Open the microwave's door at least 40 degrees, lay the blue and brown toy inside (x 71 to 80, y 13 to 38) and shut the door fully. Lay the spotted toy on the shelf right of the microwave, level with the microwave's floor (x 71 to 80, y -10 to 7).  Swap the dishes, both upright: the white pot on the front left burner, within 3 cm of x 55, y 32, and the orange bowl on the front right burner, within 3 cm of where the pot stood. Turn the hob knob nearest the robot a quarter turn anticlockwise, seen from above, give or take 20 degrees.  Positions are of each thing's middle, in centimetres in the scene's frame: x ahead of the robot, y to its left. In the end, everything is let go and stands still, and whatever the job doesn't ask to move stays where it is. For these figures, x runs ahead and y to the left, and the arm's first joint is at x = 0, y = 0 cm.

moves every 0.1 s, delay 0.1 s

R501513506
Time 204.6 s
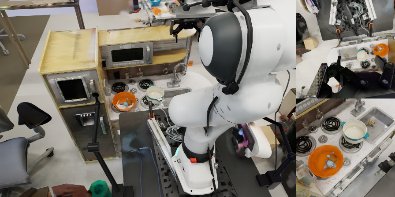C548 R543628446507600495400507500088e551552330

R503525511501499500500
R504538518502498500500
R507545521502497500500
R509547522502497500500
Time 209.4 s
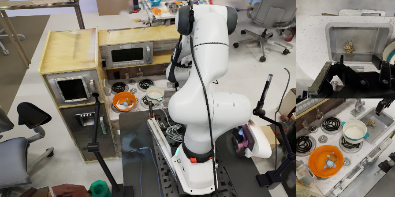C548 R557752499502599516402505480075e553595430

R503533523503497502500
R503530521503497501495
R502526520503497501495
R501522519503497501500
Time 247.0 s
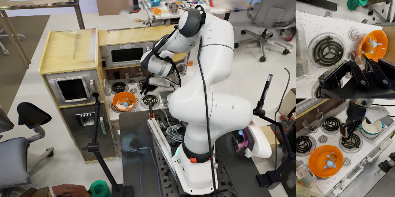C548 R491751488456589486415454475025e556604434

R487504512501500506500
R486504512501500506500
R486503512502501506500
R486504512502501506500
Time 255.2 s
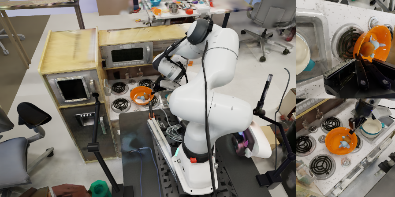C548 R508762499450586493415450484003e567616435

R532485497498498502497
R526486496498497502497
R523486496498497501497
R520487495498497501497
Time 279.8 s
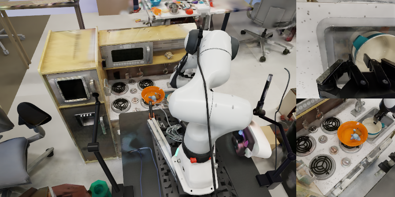C548 R562781504491599510402493481036e566624436

R503507504
R502506503501500499464
R502506503501500499464
R502504502501500499466
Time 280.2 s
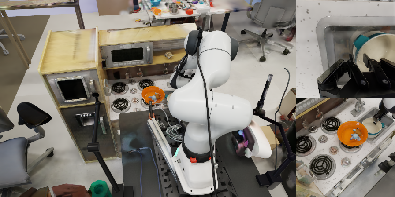C548 R562782505492599510402494481029e565625436

R501503501500500499475
R501501501500501499485
R500499500500501500494
hold
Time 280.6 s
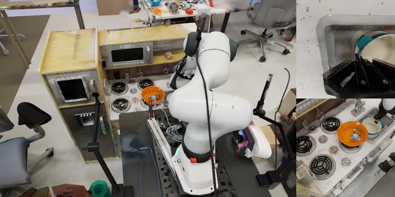C548 R563783505493599511402495481004e565626437

hold
hold
hold
hold
hold
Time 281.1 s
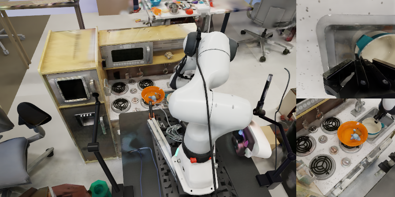C548 R563783505493599511402495481004e565626437

hold
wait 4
R500480499
R500462499
R499438499
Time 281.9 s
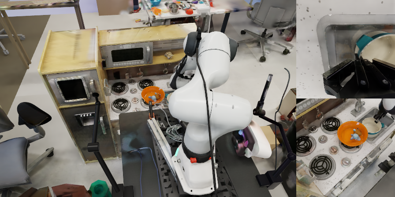C548 R563782506493599512402495482004e565624436

R499420497
R497409493
R496429487497499501496
R496429482495499501496
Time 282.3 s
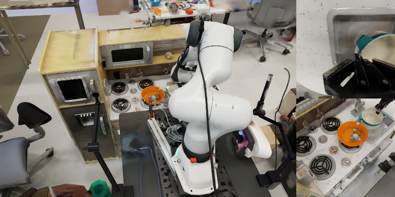C548 R564764510493599515402496482004e565611434

R481435478495500501496
R467434477495501501496
R454449475495501501496
R448465474496501500496
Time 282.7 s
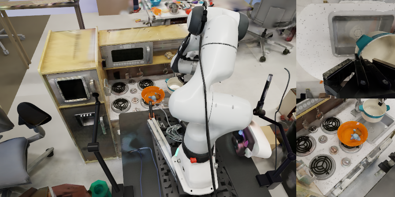C548 R560747508493599515402496483004e563596430

R446479474496501500496
R461489478496501500496
R465493482497502499496
R467493485
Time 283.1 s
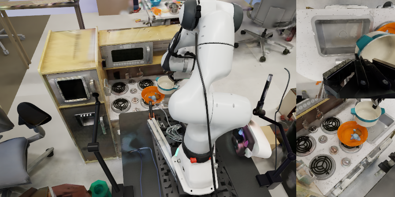C548 R544741503491599512402494483004e555588427

R463493486
R468492489
R466491488500502499496
R465491488
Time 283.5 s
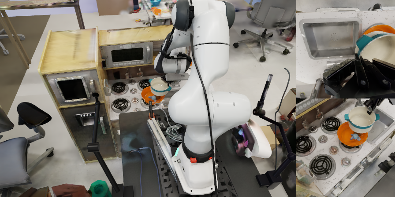C548 R532742500492599511401493485004e548588427

R461491487
R468491489500502498496
R466491490
R465491490
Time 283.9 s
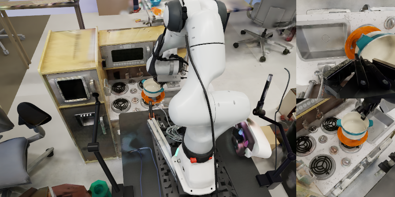C548 R521742497492599511401493486004e540587426

R460491489500502499496
R468492490
R467492490
R466492490500502498496
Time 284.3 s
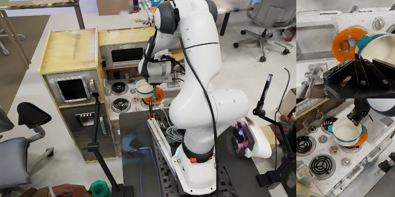C548 R509742494492599511401493488004e532587424

R461492489500503498496
R467492492
R464493492
R463493493
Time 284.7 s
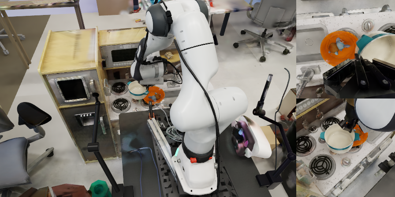C548 R498741490493599511401494490004e525587422

R460494493500502499496
R467494495
R466502495
R466510495
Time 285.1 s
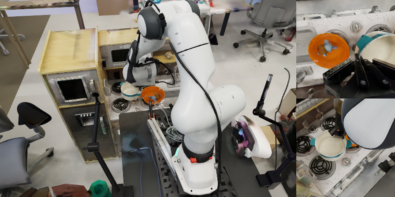C548 R486740487493599512401494491004e518587419

R465516496499502498496
R471517498
R477521500
R483522502
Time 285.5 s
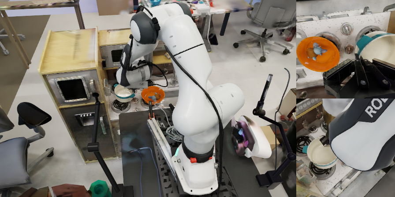C548 R476743485493599513401494492004e512590417

R488522504
R491520504
R493515505
R493512505
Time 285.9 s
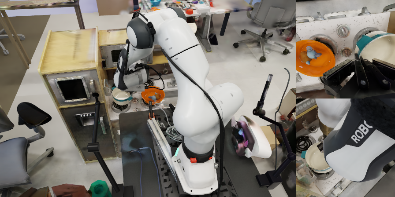C548 R473749484493599512400494493004e509594418

R494511505
R494511504
R494511503
R494511503
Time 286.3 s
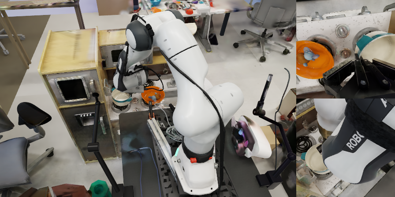C548 R472751484493599512400494493004e508597419

R494511503
R495508504
R496506504
R497504504
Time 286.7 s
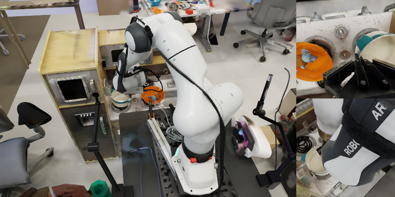C548 R471753484494599512400494493004e507599419

R497503504
R497502504
R497502503
R498502501
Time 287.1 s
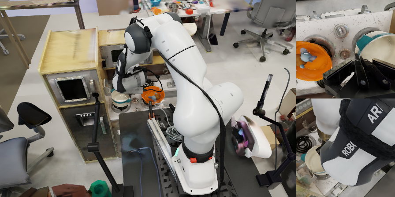C548 R471754485494599512400495493004e506599419

hold
hold
hold
hold
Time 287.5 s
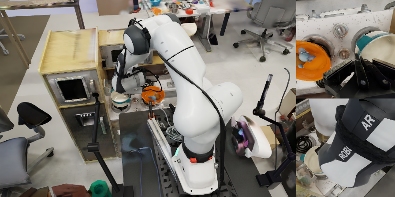C548 R470754485494599513400495493004e505600419

hold
hold
hold
R500505500
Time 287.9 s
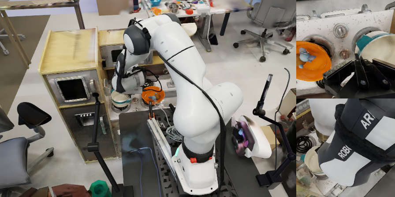C548 R471754485495599512400495493004e505600419

R500510500
R500513500
R500515500
R499514501
R498513502
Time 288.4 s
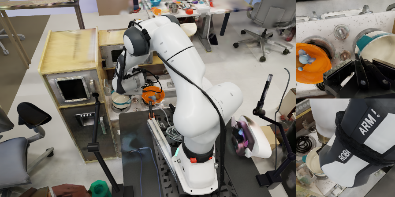C548 R471757485495599511400496493004e505602419

R498511503
R498511503
R498510503
R498508503
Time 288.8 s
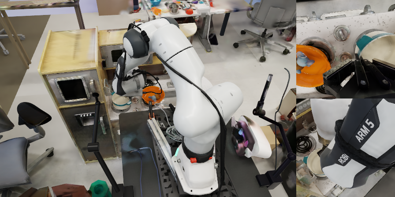C548 R471760484496599511400496493004e505604420

R498506503
R498504503
R498502503
R498501503501500502532
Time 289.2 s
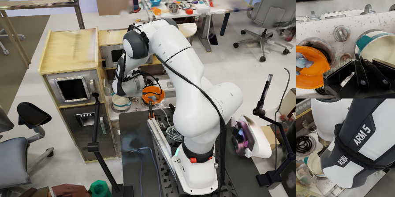C548 R471761485496599511400497493004e504606420

R498501502501500502532
R498501501501500502531
R498501499500500501522
R499501498500500501514
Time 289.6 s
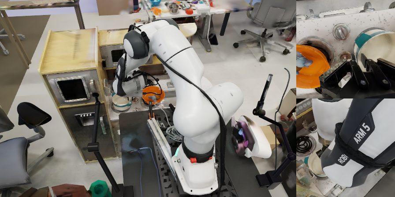C548 R471761486495599512400495493027e505606421

R499501498500499500505
hold
hold
hold
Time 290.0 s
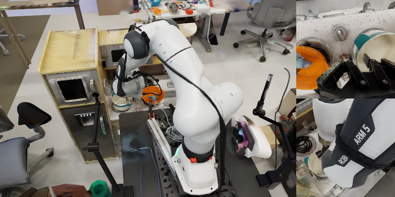C548 R470762485494599512400495493036e505607421

hold
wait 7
R502484500
R503469500
R508445501
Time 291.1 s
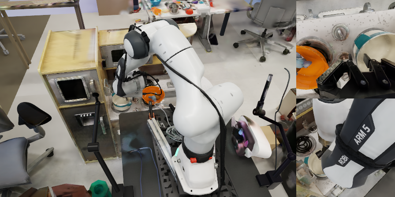C548 R470761486494599512400495492036e505605421

R515425500501500499500
R526414499501499498500
R526432493
R532434490499498497500
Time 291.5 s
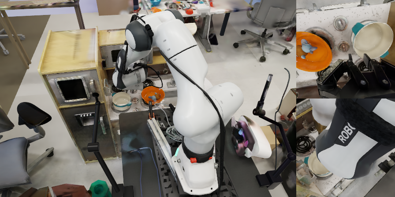C548 R471745490492598517401494492036e508594417

R536434490500498497500
R542429493502497497500
R546422495502497497505
R536440492501498497505
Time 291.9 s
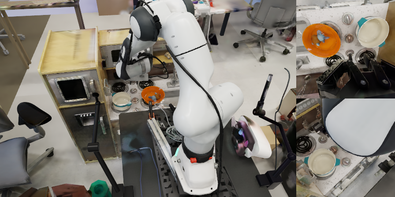C548 R479728492493598521401496489036e514581411

R536439491501498498500
R536437491501498498500
R540430493502497498500
R543424498502497498505
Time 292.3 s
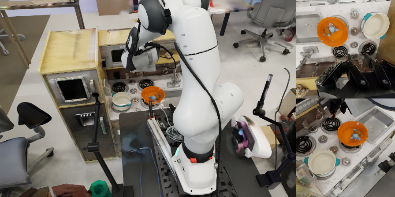C548 R488711494494597525401497487041e521569404

R544421501503497498505
R536435510502498498507
R527451517
R518468522499499499500
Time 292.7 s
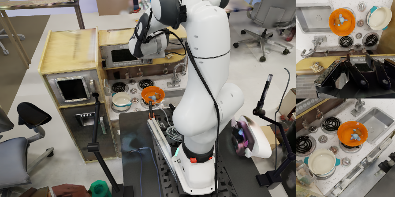C548 R498690499494595531401499484047e530560395

R512481520
R506491521
R501497521
R497501521
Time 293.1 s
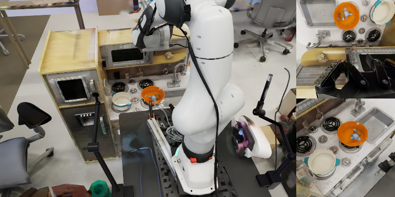C548 R502683506495595532401500483049e533558394

R496504520
R497504516
R498504513
R498503512
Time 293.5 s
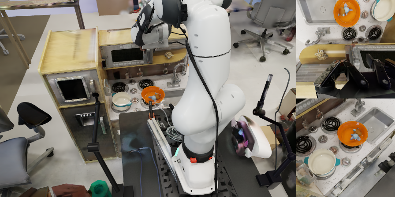C548 R502684511495595532402500483049e532560397

R498502511
R498501510
R498501509
R498501509
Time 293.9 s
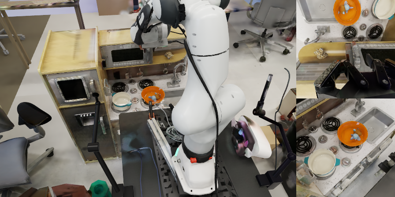C548 R501684513495595532402501483049e531562399

R499501507
R499501504
R499501502
R499500501
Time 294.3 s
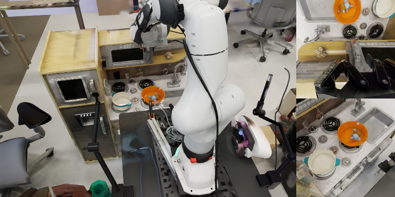C548 R501685515495595532402501483049e531563400

R499500501497500500460
R500499501498500500460
R500499501498500500460
R500500501499500500463
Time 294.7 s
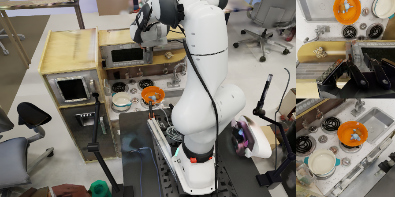C548 R501685515495595531402501483032e531563400

R500501500499500500472
R502501500500500500481
R502501500500500500481
R502501500500500500481
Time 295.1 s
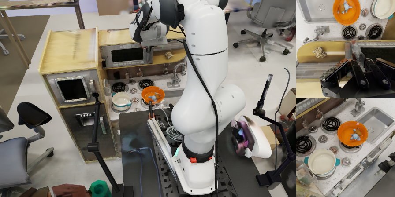C548 R501684515495595530402500482018e531563400

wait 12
R501501489499505500490
R501501478498509500490
R500501463497515500490
R499501449496520499490
R498501446496520499490
R494501441496521500490
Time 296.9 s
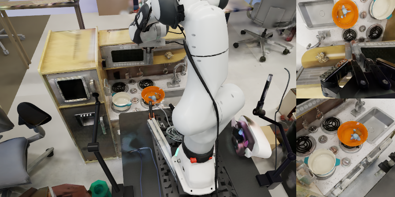C548 R501684510498596528400500493018e530561397

R491501438496521500490
R490501443497519500490
R486501441497520501490
R482501441497520501490
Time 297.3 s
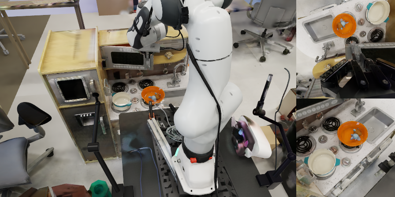C548 R499684498503597525401500512018e530557391

R482501445497518501490
R478501445497519501490
R475501445497519501490
R475501451498517501490
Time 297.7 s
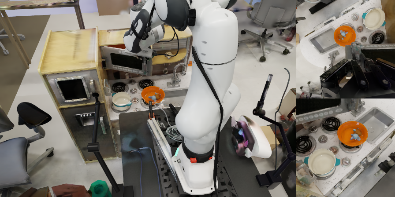C548 R496684485507598519405501530018e532554385

R472501452499517502490
R471500455499517502490
R471500458500516502490
R476500467500511501490
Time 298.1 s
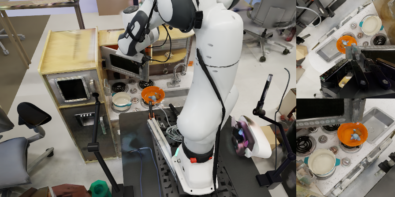C548 R490684474509599514411502546018e533553381

R478500472501509502490
R480500476501508502490
R480500477501508502490
R481500479501507502490
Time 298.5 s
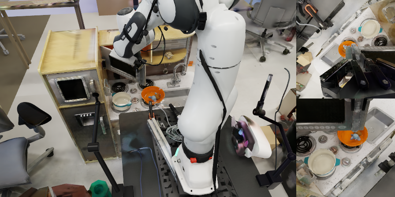C548 R486685468510599512416502554018e533552379

R484500482501505502490
R485500484501505502490
R485500484501505502490
R484500483501505502490
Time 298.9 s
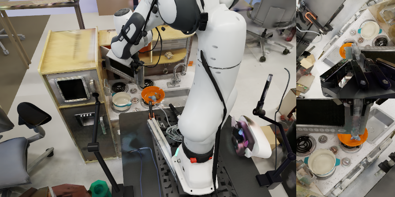C548 R483685465511599511419502558018e532552378

R485500485501504502490
R485500485501504502490
R486500486501504502490
R487500487501503502490
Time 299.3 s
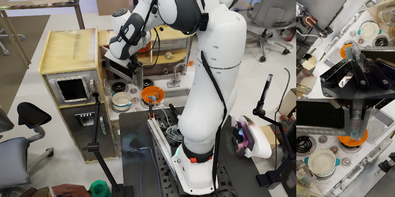C548 R482685463511599511421502561018e532552378

R488500488501502502490
R490500490
R490500490
R490500490501501502526
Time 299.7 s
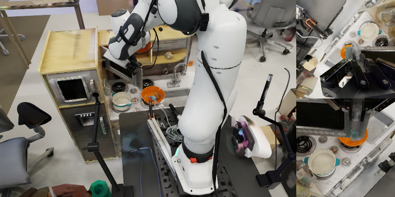C548 R481685463511599511421502562018e532552378

R490500490501501502526
R490500490501501502526
R492500492501501502519
R496500494501502502511
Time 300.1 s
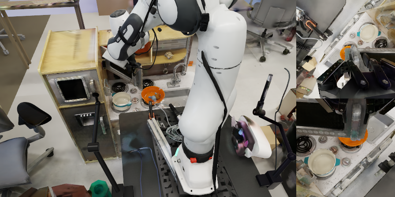C548 R479685461511599510421502561039e532552378

R500500497
R502499498
R502498499
R502497500
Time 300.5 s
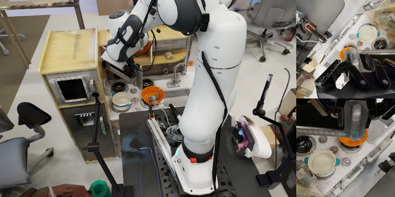C548 R478685460510599511422501562045e532552377

R502497500
R502498501
R502499500
hold
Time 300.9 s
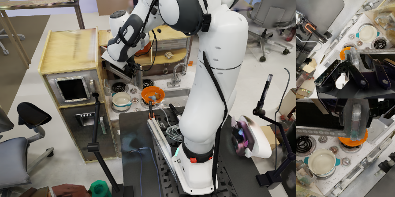C548 R479684460509599511422500563045e533552377

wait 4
R498484499
R496468497
R500449498501496499500
R506435498501493499500
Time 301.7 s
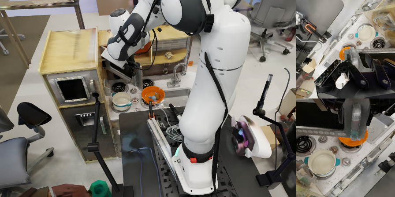C548 R478681460508599512422499563045e535551375

R520448505502485499500
R532467512502478499500
R543488517503474499500
R548501520503472499500
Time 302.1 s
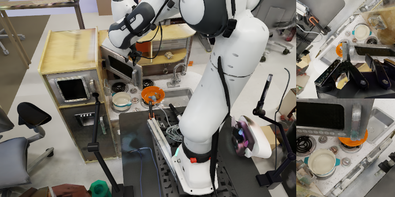C548 R481667462504599515414495552045e544548369

R546506521504471500500
R544506521504470501500
R542504521504470501506
R540503521504470502506
